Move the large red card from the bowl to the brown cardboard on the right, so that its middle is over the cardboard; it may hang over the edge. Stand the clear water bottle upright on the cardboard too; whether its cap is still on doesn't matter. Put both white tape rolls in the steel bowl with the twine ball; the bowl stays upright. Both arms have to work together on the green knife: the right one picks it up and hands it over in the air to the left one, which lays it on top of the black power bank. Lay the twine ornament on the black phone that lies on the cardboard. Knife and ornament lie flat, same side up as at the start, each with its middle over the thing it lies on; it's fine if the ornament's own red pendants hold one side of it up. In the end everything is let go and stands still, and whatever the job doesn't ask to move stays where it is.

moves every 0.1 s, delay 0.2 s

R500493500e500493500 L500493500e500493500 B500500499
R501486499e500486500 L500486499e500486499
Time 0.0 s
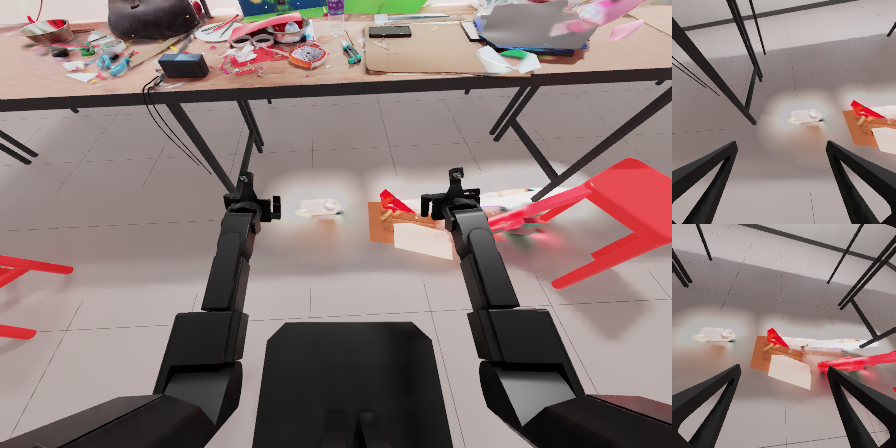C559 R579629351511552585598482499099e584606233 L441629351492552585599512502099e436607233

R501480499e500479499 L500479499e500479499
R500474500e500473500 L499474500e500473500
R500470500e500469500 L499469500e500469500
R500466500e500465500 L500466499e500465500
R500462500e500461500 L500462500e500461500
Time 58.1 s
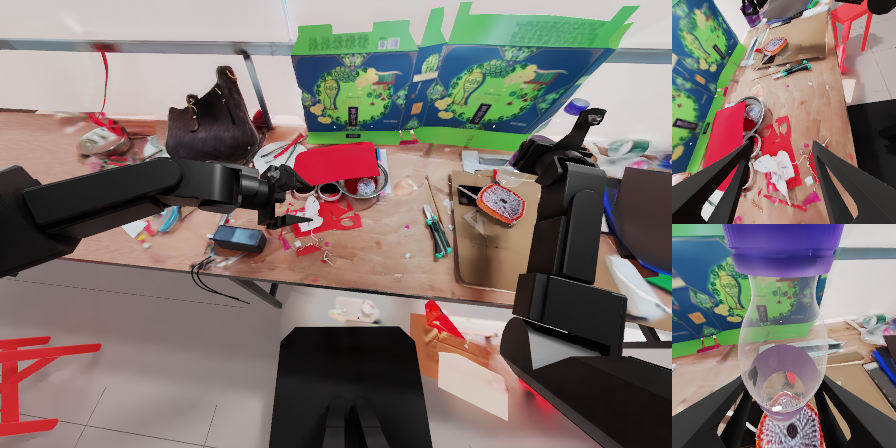C560 R627593356533533589594501465060e595602241 L487593315578558522502534406068e385541271

R561510480499509500490
R554519482499508500490
R530534488498504502490
R513541494498502502490
R502537497
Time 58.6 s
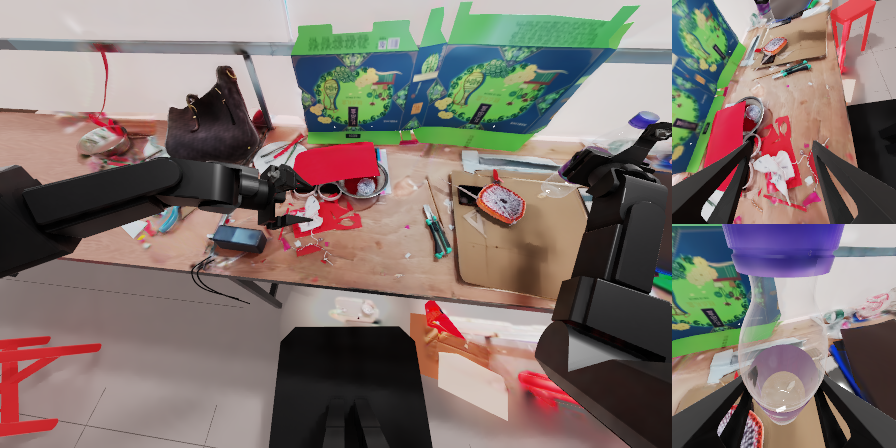C560 R655596348545532583588500453060e604598237 L487593315578558522502534406068e385541271

R499532498
R497520499
R496511499
R496504500
R496502500
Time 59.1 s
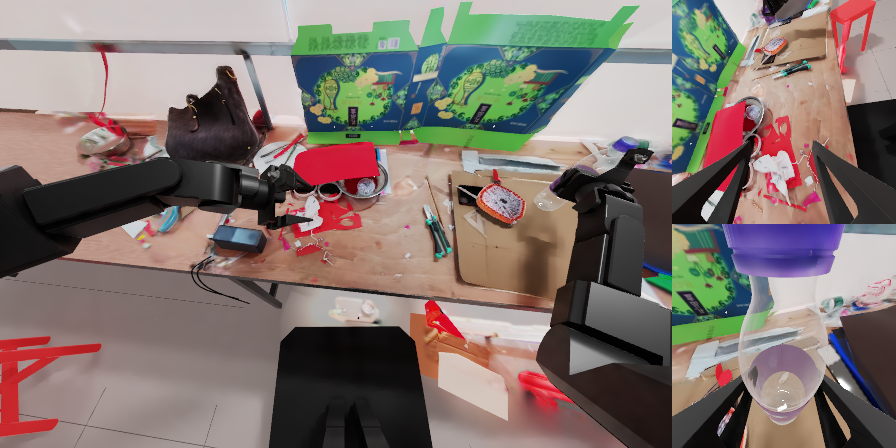C560 R658608346546533582587501451060e604598236 L487593315578558522502534406068e385541271

R496502500
R496502500
R496502500
R498500500
R499499500
hold
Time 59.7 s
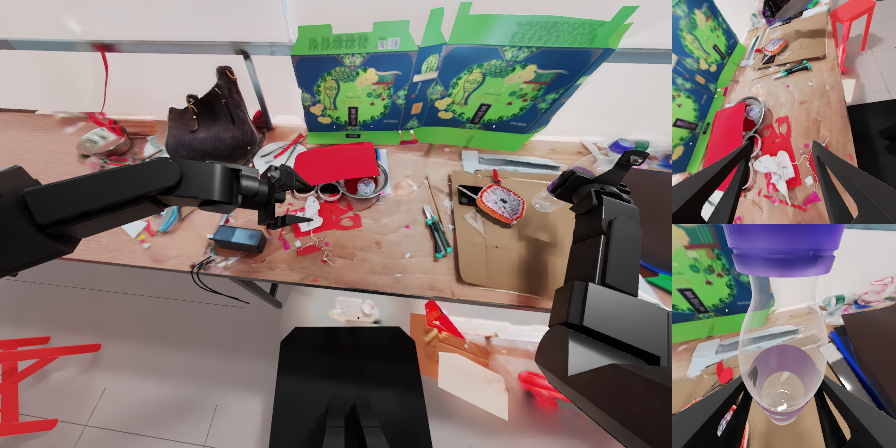C560 R658610346546534582587501451060e604598236 L487593315578558522502534406068e385541271

hold
R500501500
R500502500
R500505500
R500508500
R500512500
R500511500
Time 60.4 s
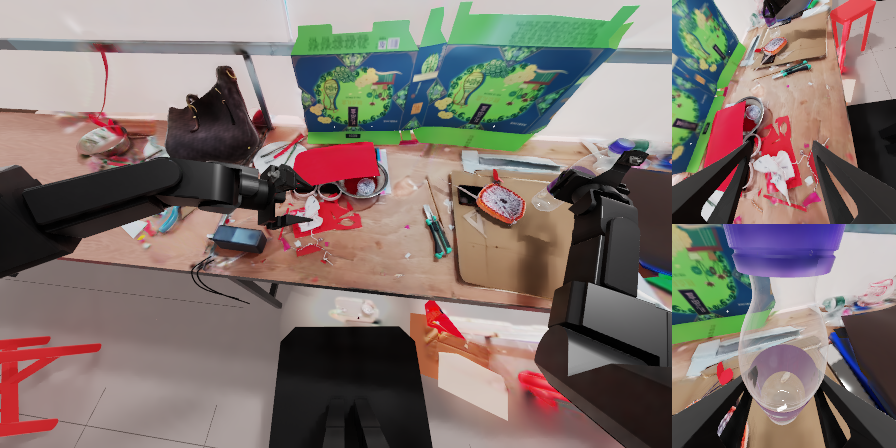C560 R658610346546533583587501451060e604599236 L487593315578558522502534406068e385541271

R500511500
R500511500
R499513499
R500500500500500500490
hold
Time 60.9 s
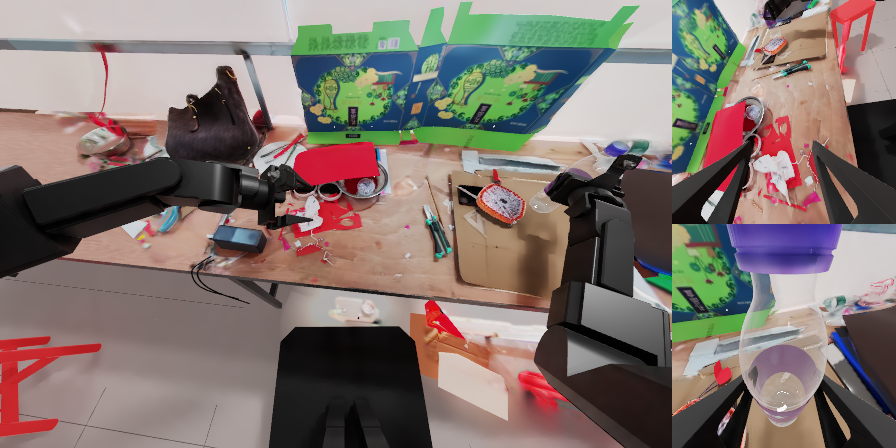C560 R658612347546531583588500452060e604599236 L487593315578558522502534406068e385541271

hold
hold
R500500500500500500540
R500500500500500500540
R500500500500500500536
R500500500500500500516
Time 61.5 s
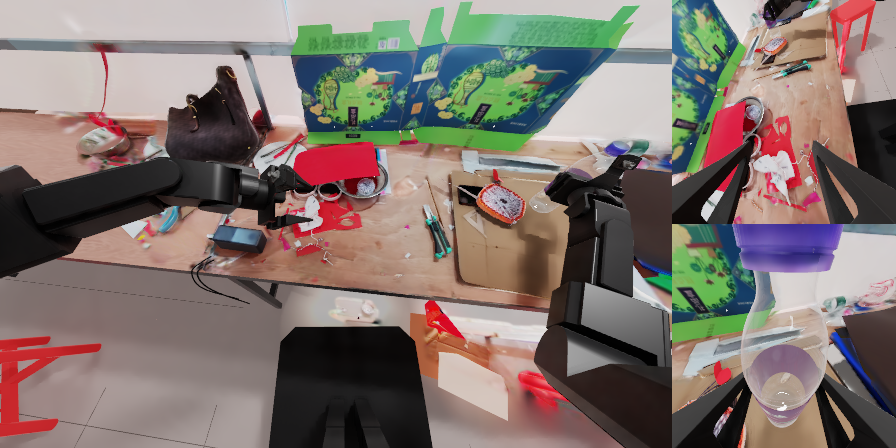C560 R658612347546531583588500452074e604599236 L487593315578558522502534406068e385541271

hold
hold
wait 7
R493495487
R487490475
R474480460
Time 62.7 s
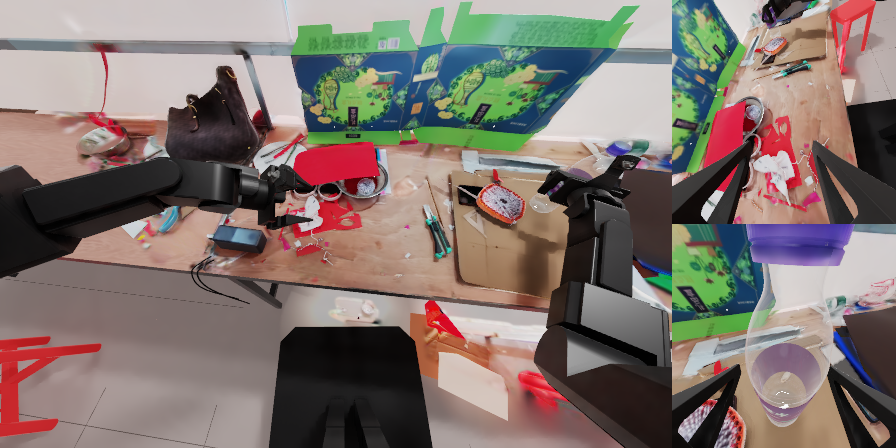C560 R657612346545532583588500452099e603599234 L487593315578558522502534406068e385541271

R469469455503499499500
R454470459502494499500
R445476465499490500500
R436485474496487501493
R432490480496485501493
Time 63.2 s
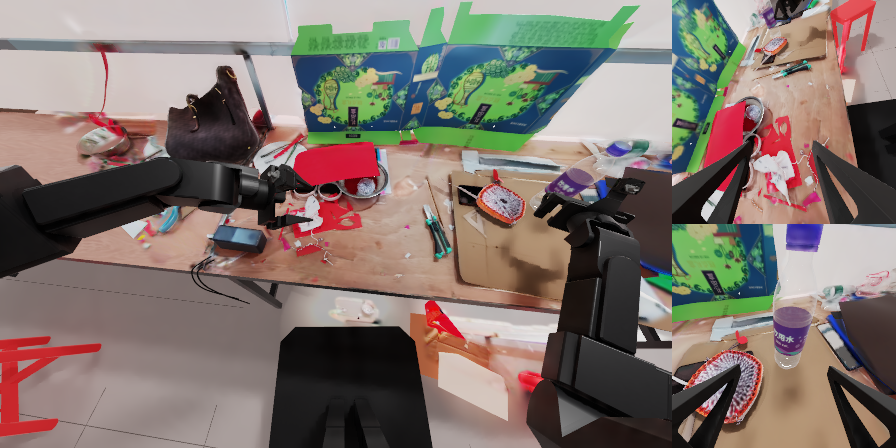C560 R642611326542538582589498455099e595603215 L487593315578558522502534406068e385541271

R427494484495483501491
R427497482494484502500
R428497482494484502493
R428497483494484502495
R429498482494484502493
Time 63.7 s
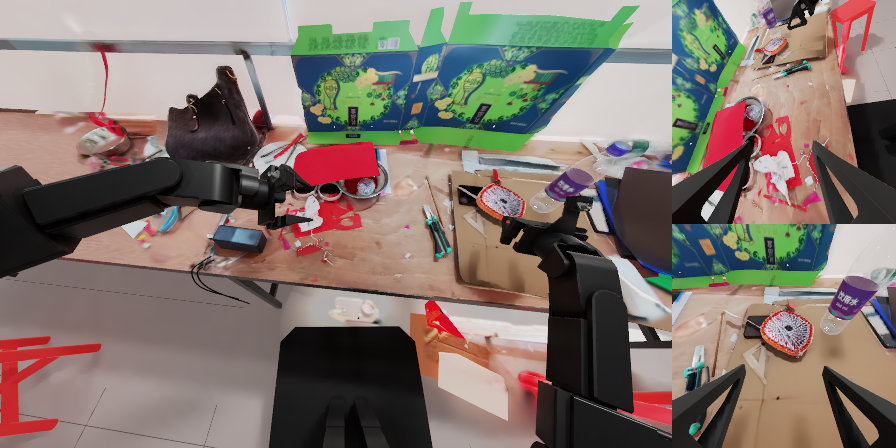C560 R610614315520552583598497479087e587603199 L487593315578558522502534406068e385541271

R429498481494484502500
R440497484495487501495
R451495488497489502500
R473492495500494501500
R490490498
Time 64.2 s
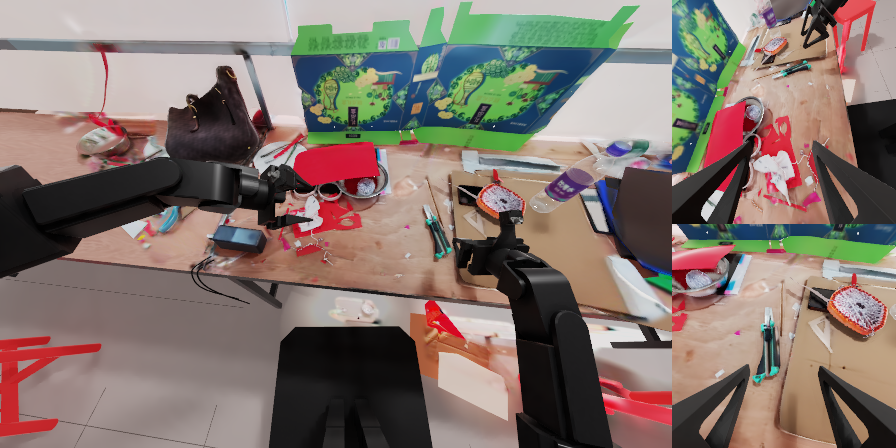C560 R579619306498564577600500503077e581603192 L487593315578558522502534406068e385541271

R498491500
R499491500
R499492500
R499492500
R499493500
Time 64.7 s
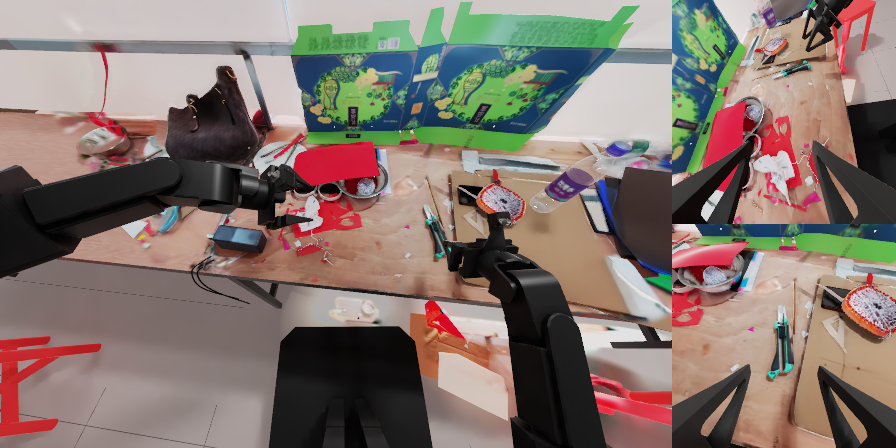C560 R575619305495565576600500506076e580603191 L487593315578558522502534406068e385541271

R499495500
R499497500
hold
hold
hold
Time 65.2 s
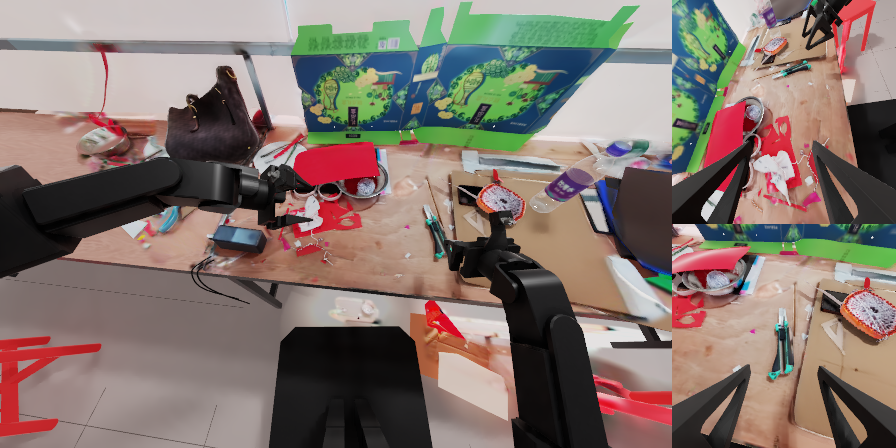C560 R574617305495564577600500507076e580603191 L487593315578558522502534406068e385541271

R500507505
R499516510
R500530515
R501538519
R500530514497500501500
R499528510497500501500
R499525509
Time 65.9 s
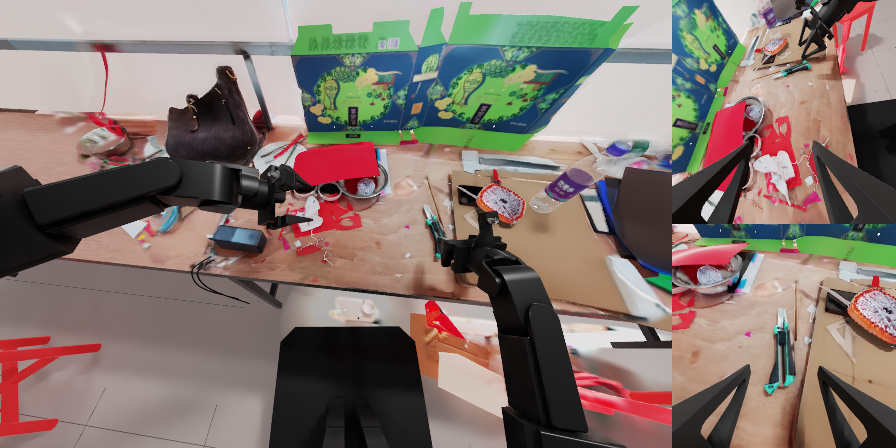C560 R574625310495562578600499507076e580604195 L487593315578558522502534406068e385541271

R500526509
R499522507
R500519505
R499517503
R499515503
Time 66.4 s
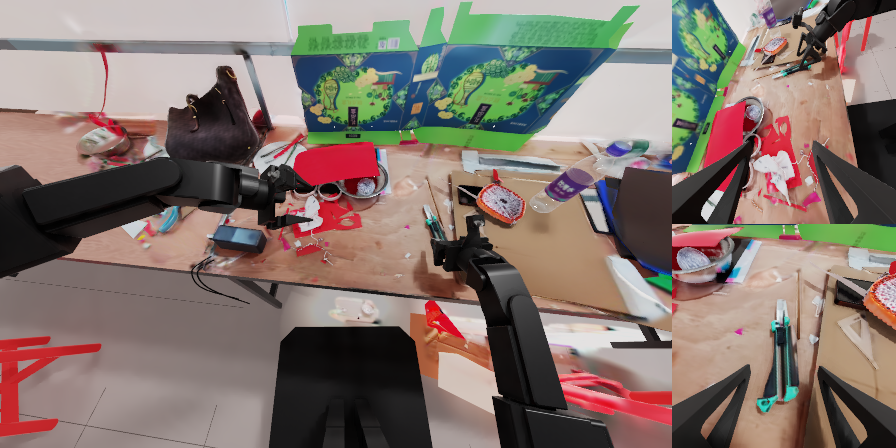C560 R574633313494563578600500507076e580605198 L487593315578558522502534406068e385541271

R499511503
R499510504
R499511504
R499513504
R499512502
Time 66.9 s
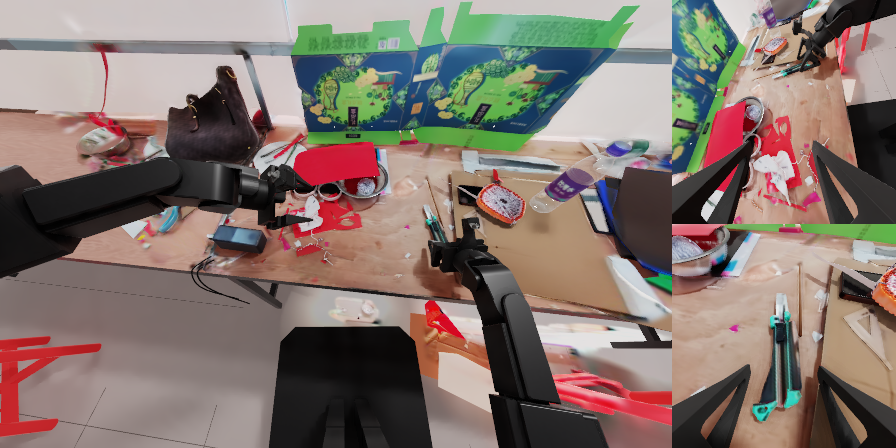C560 R574637314494563577600500507076e580605199 L487593315578558522502534406068e385541271

R499508502
R499505502
R499504502
R499504502
R499504502
R499503502
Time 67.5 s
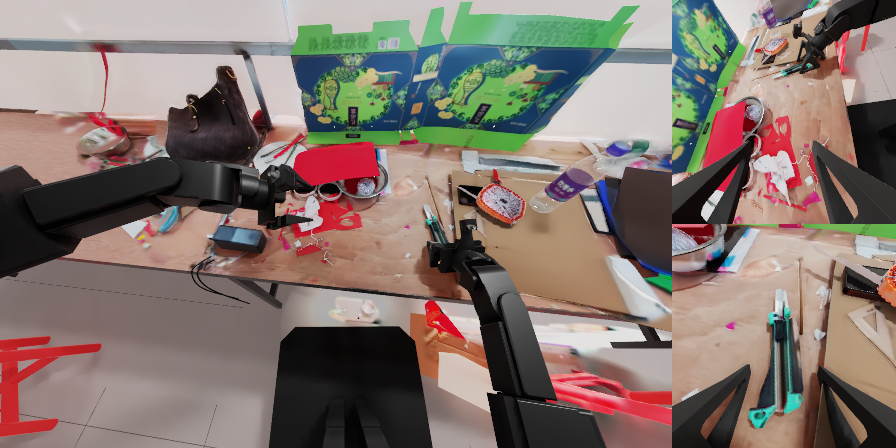C560 R574640315494563577600500507076e580606199 L487593315578558522502534406068e385541271

hold
hold
hold
hold
R500500500499500500460
R500500499499500500460
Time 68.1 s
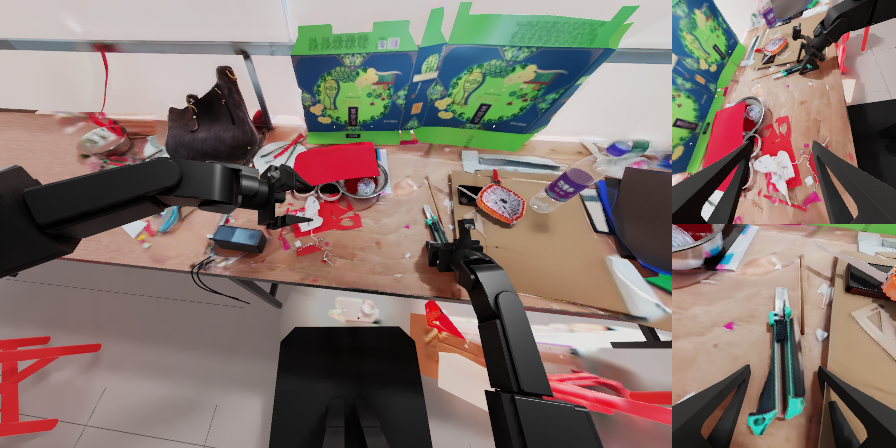C560 R574640315494564577600500507076e579606200 L487593315578558522502534406068e385541271

R499499500500500500460
R500499499500500500460
R500499499500500500460
R500499499500500500460
hold
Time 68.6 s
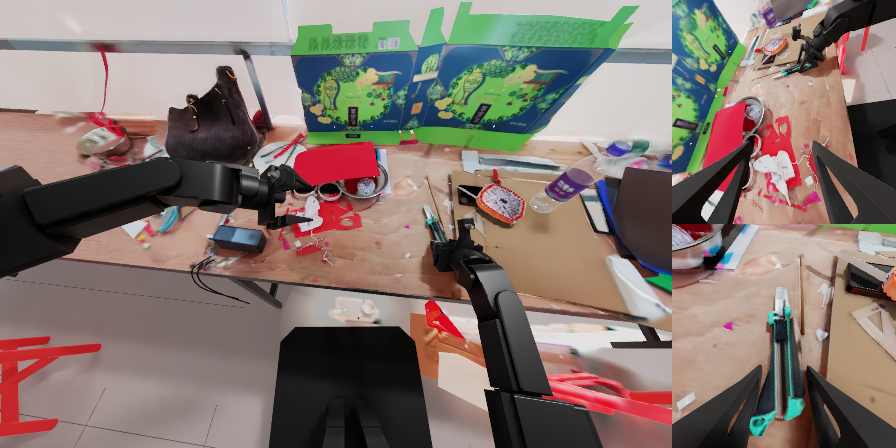C560 R574641315494564577600500507050e579606200 L487593315578558522502534406068e385541271

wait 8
R500486500
R500473500
R493455503503495499490
R486440505506490498490
R480445507508482496490
R475457508509477495490
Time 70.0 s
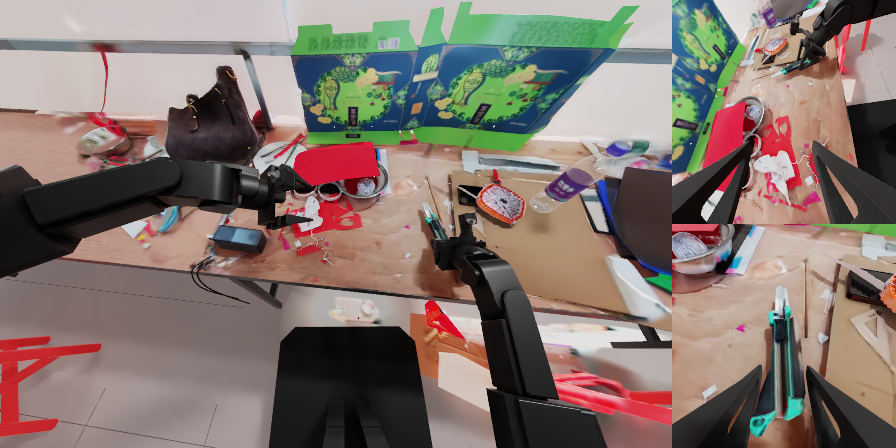C560 R571633314491567574599500511050e581606201 L487593315578558522502534406068e385541271

R470470509508474494490
R465475509508472495490
R463476508508470495490
R464479508508470494490
R465482508507471494490
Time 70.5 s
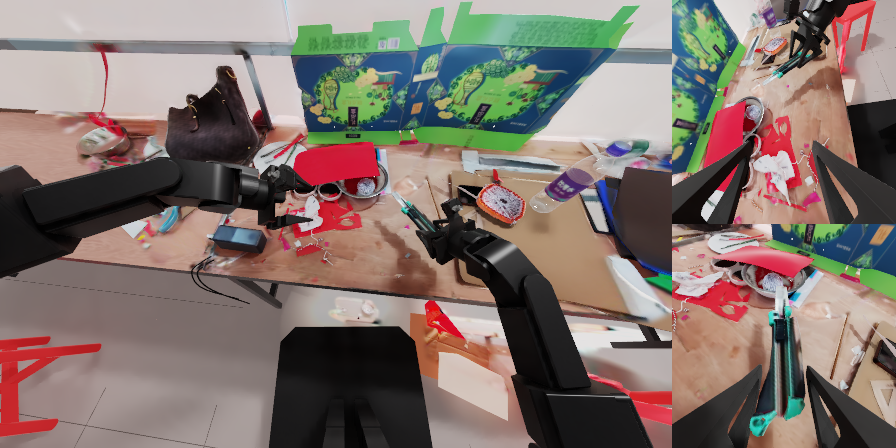C560 R554619316463560571584490553050e594603209 L487593315578558522502534406068e385541271

R465486508506471495490
R466486508506471494490
R467487508506471494490
R466486509506471495490
R466487509505471494490
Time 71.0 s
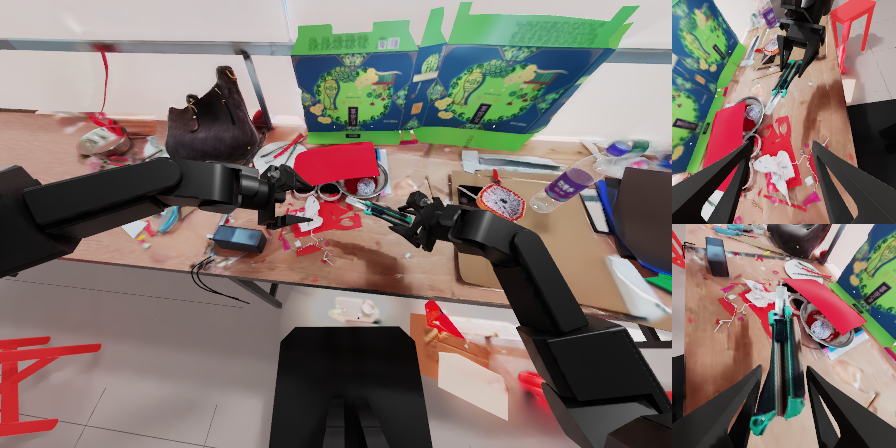C560 R533611318434557549543475587050e604598231 L487593315578558522502534406068e385541271

R473488509504476495490
R478489509504482496490
R489496505501491498490
R495497503
R501499502
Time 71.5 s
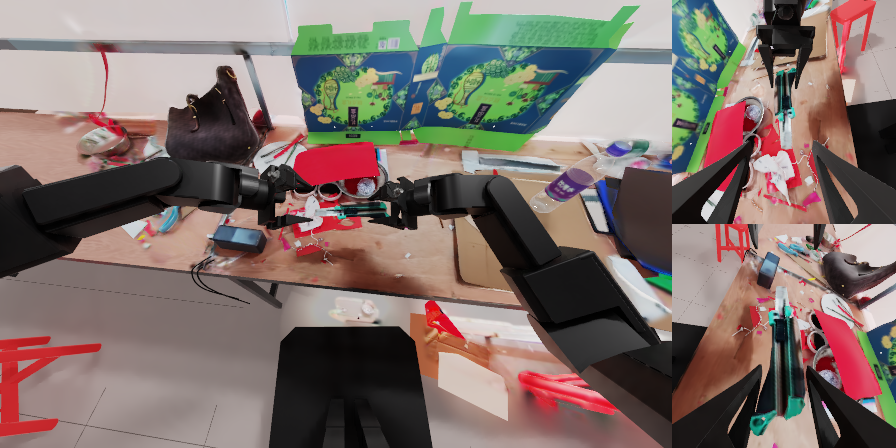C560 R518606320424561523501465594050e605592256 L487593315578558522502534406068e385541271

R502500501
R502500501
R502499501
R502499501
R502499500
hold
hold
R500498500
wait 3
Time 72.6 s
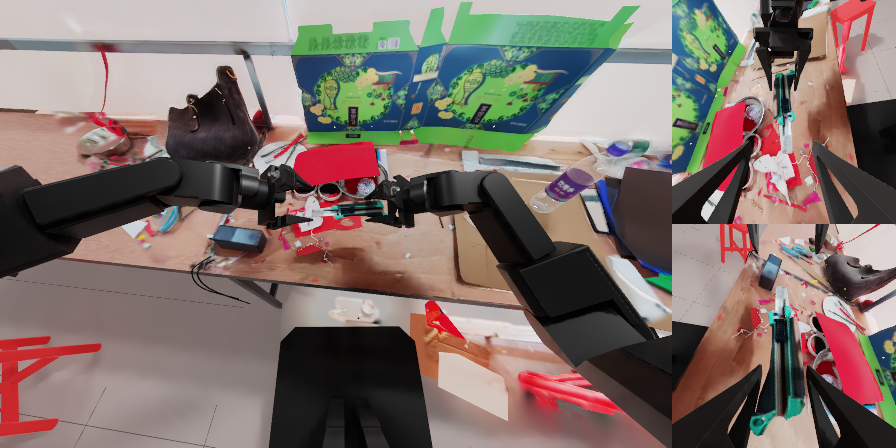C560 R517606320424561522500466594050e604592258 L487593315578558522502534406068e385541272

L507505502
L513510504
L523518506
L525524505
L517521501
L513518502498500501495
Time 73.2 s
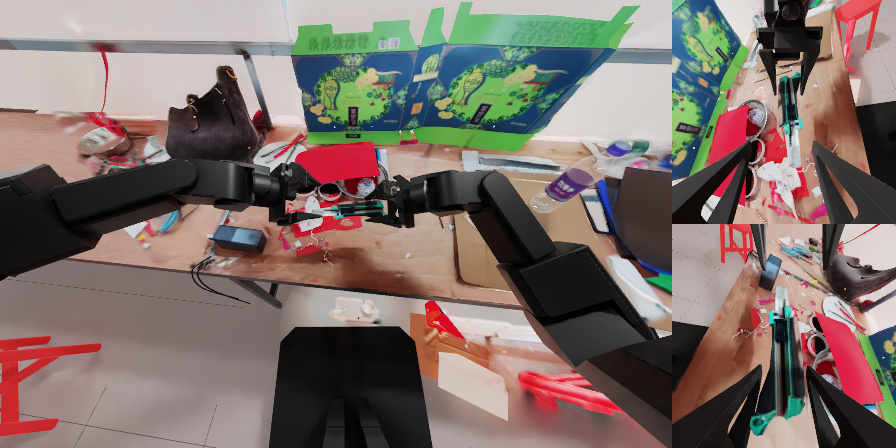C560 R517606320423561522500466594050e604592258 L493595318579557524502536407068e388544275

L512516504499500501495
L515518502
L513516499
L506512500
L505510500
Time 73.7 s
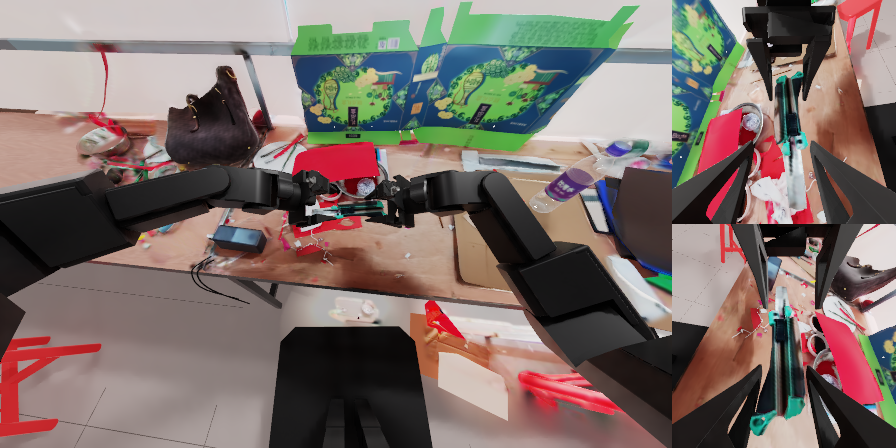C560 R517606320423561522500466594050e604592258 L500601321579557523501536407063e395550281

L506510500
L507511498
L507511498
L506510499
L506509499
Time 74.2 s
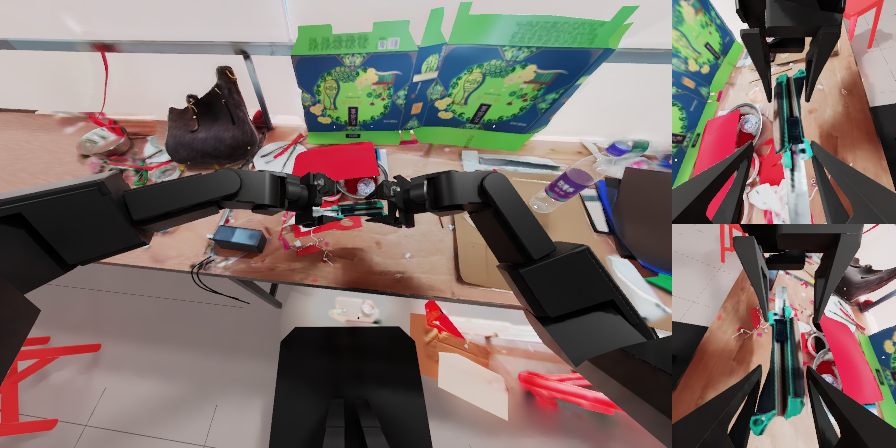C560 R517606320424561522500466594050e604592258 L503604322578558523501535407063e398552282

L504508497
L502507496
L501506497499500501460
L501505497499500501460
L501503498499500500460
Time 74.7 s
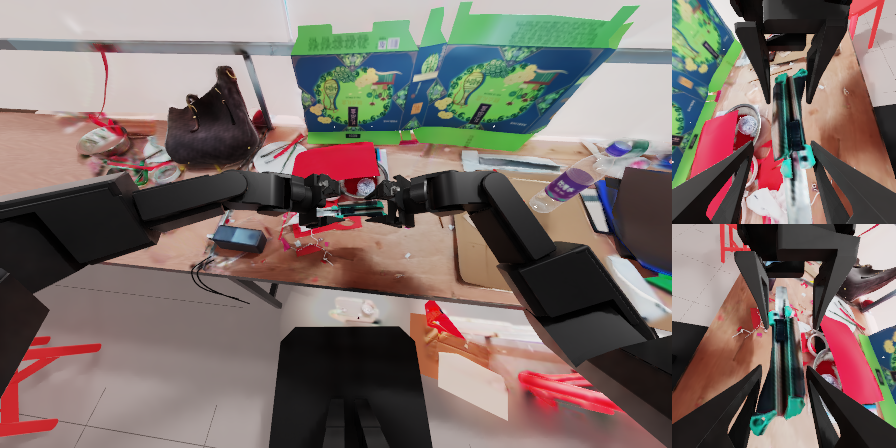C560 R518606320424561522500466594050e604592258 L504606322578558523501535406056e399553283

R498499498 L498501502500499500466
R498499499 L498501502500499501466
R498499499 L498501502500499501466
R498499498 L498500502
R498499499 L498500502
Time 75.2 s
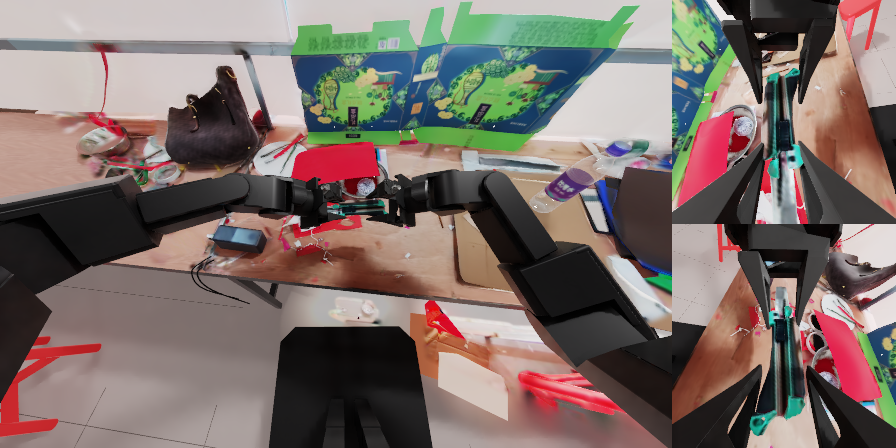C560 R518606321424561523501466594050e604591258 L505607321579558521500534406035e400554283

R499499499 L498500502
L498500502
L499500502
R499499499 L499500502
L499500502
L499500502
R499499499501500500535 L499499502
R499498499501500500535 L499499502
R500498500500500500531 L499499502
R502498504500502500511 L503495496
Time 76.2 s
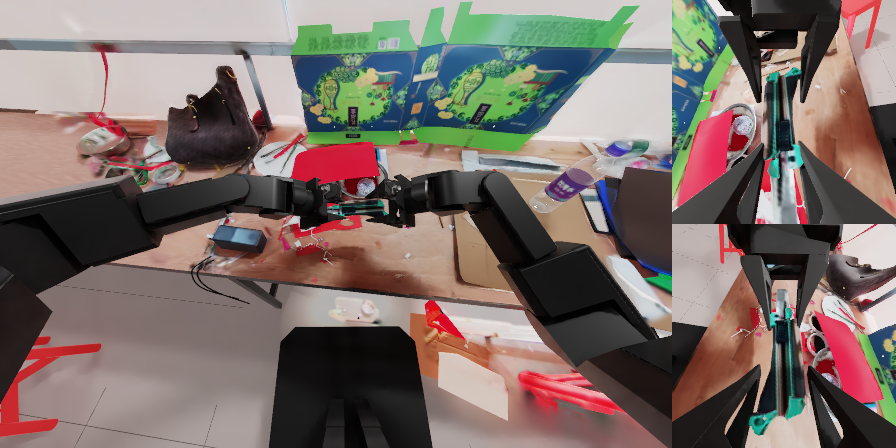C560 R518606320423560522500466594063e604591258 L504608321578559522501534406035e400554283

R502498504 L503495496
R502499503 L503495496
R501499502 L502496497
R501499502 L501497498
R501499502 L501498499
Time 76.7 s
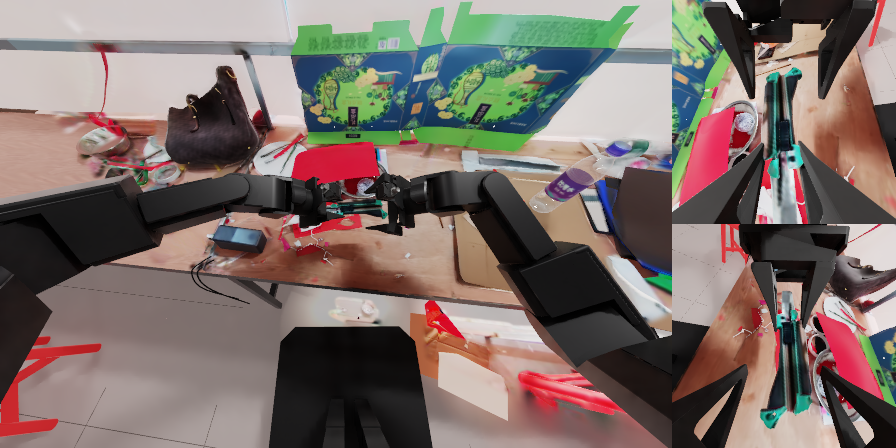C560 R517606320423561521499466594083e604591258 L504608322577559523501534406035e400554283

hold
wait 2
R507493498 L490499500
R515488496 L480499500
R526481494 L463500501
R534477492 L450501503499499502490
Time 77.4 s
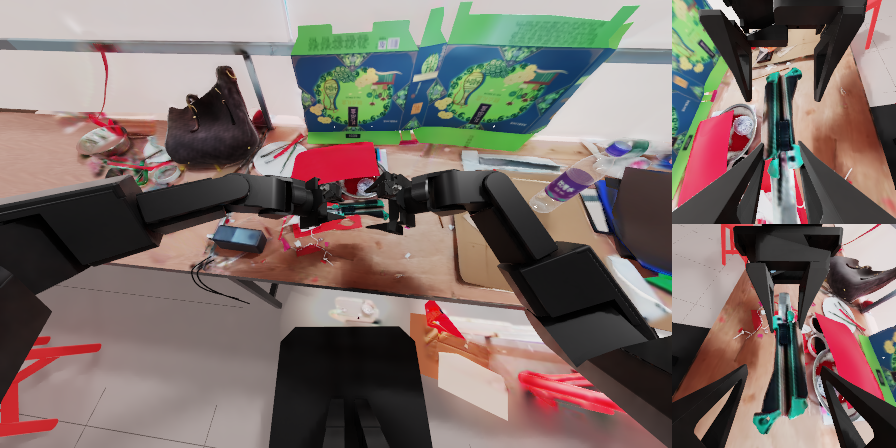C560 R518605320423560521500467594083e605591257 L504607321579558521500534406035e398553282

R530478492502500498500 L442502502496500502490
R523482493 L439503503495500502490
R511489495 L432505507494500503490
R505494498 L428507505492501504490
R501497499 L427508505491501504490
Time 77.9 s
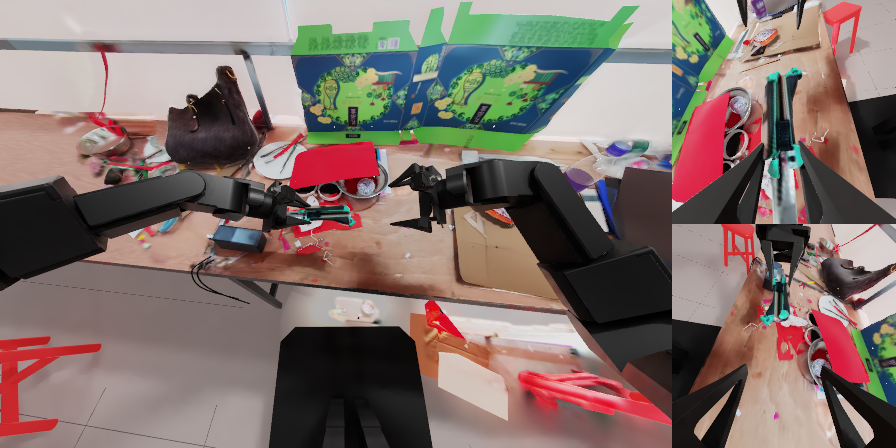C560 R530596317423560521500467594083e616585255 L482607317581558513496527404035e387545274

R501497499 L427507505491501504490
R501497498 L426508506491500504490
R501497498 L426507505491500504490
R501498499 L429510504491499504490
R501498499 L433511504491499504490
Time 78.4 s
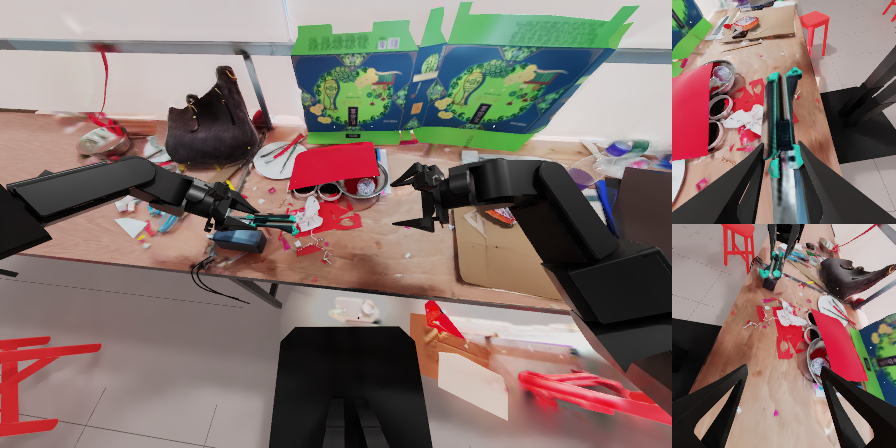C560 R530596317423560522500466594083e616584254 L450610314580560494485510402035e381535268

L456521504494498503490
L478529506498497503490
L495528501
L501527497
L498516498
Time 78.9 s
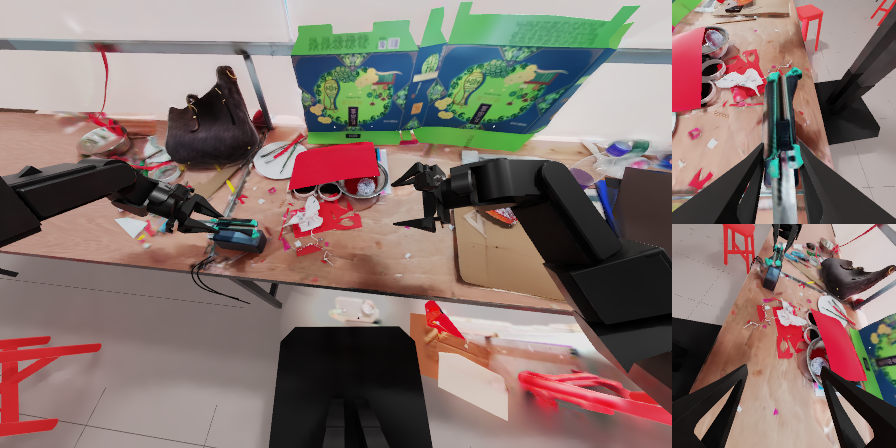C560 R531596316423561522500466594083e617584254 L428618316578562490485502401035e382534269

L496507499e501506499
L497503499
L499502500
L498501501
hold
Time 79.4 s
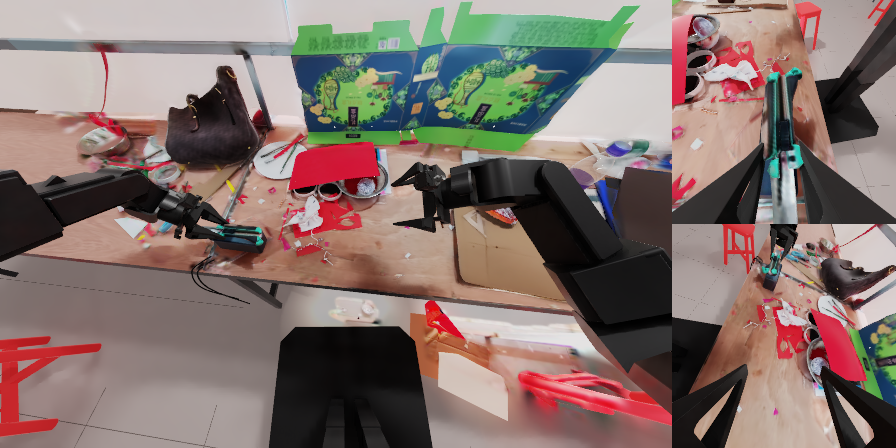C560 R531595316423560522500466594083e617584254 L429623315577563488485500401035e384538271

hold
hold
hold
hold
hold
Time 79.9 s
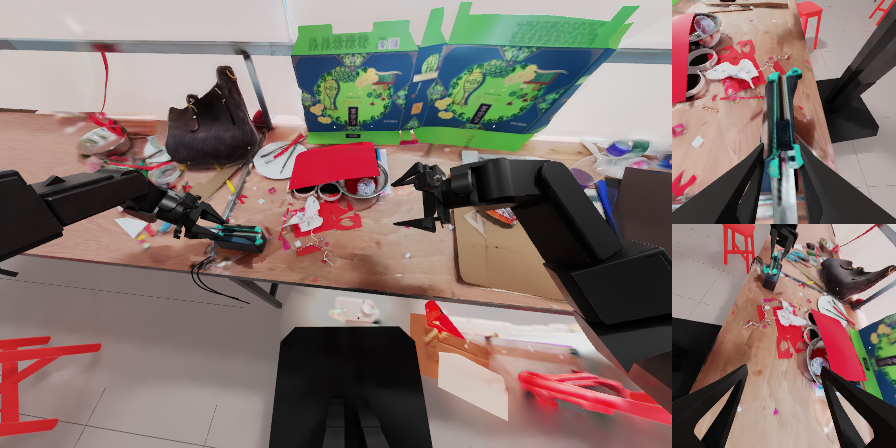C560 R531595316423561522500466594083e617584254 L428623315577563489485500401035e384538271

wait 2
L500502499
L500504499
L500506499
L500506500
L500505499
L500506499
L499507499
L499506499
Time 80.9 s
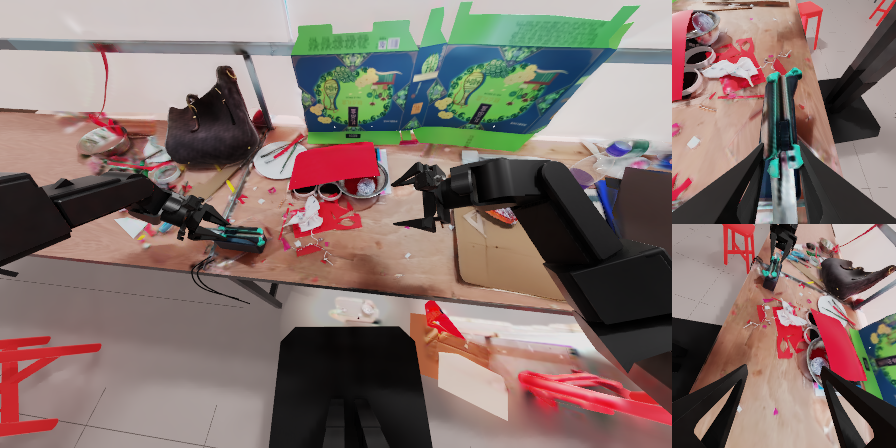C560 R531595316423561522500466594083e617584254 L429625315577562489485500401035e385540272

L499506499
L499506499
L499506499
L500506498
L500500500500500500490
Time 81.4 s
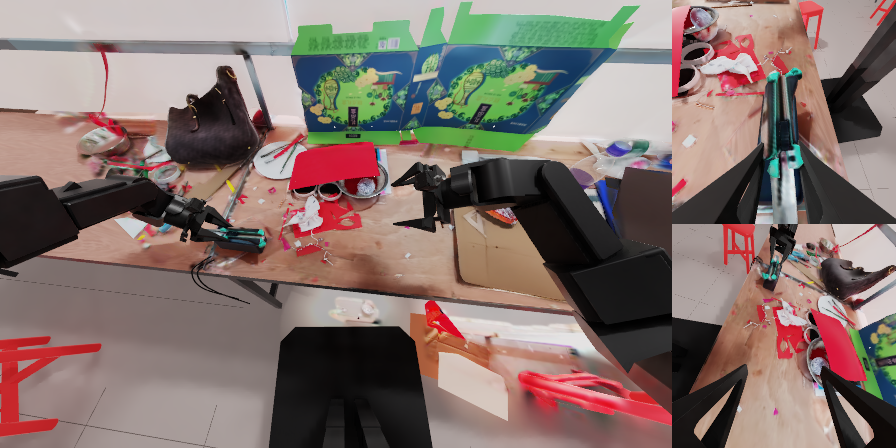C560 R531595316423560522500466594083e617584254 L428628316578562489486500401035e386541273

hold
L500499500
L499499499
L499498499
L499497499
L498497499
L498497500500500500538
L498497500500500500538
L497498500500500501534
L498498499501500501513
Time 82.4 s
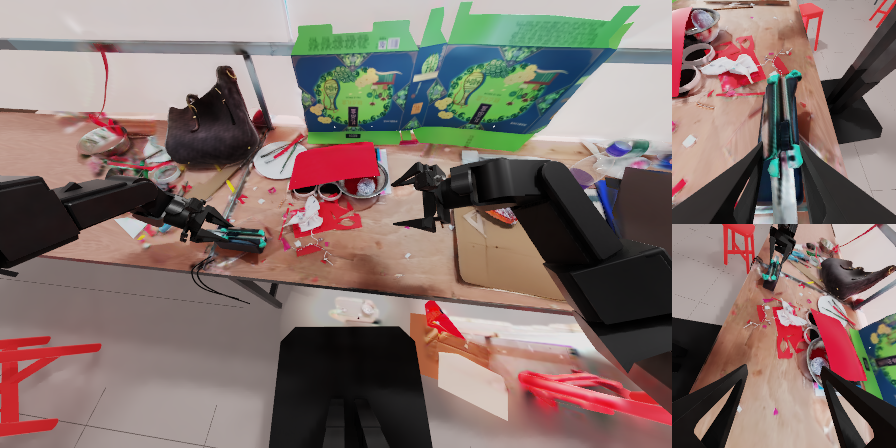C560 R531595316423560522500466594083e617584254 L428628316578561489486500401048e386541273

L498498499
L500498499
L499498500
L499498500
L499498500
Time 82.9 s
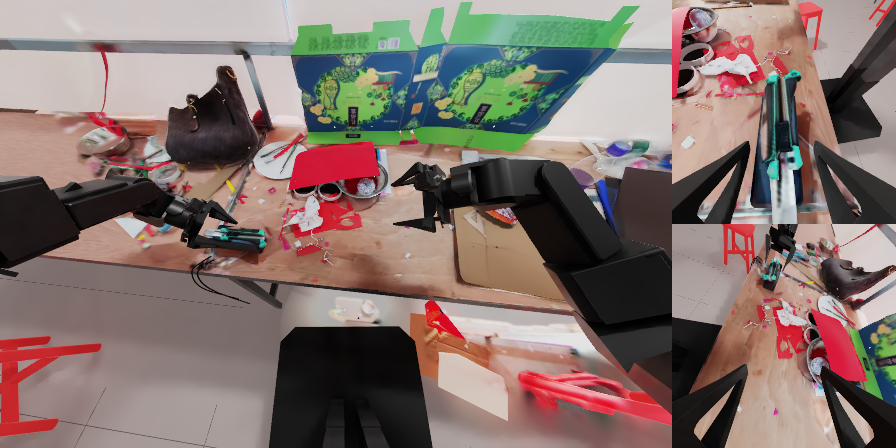C560 R531595316423560522500466594083e616584254 L429628315578562489485500401071e385540272

L498499500
L499499500
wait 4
R491502508506502496500 L498488500
R482505516512505493500 L496477501
R464505522517507491506 L494462505501496500500
R453505524521508490506 L496453511502491500500
R449506522521508490507 L499461512502485500500
R449508519520507489500 L502472512502480500500
R451509520520507488506 L503484509501479501500
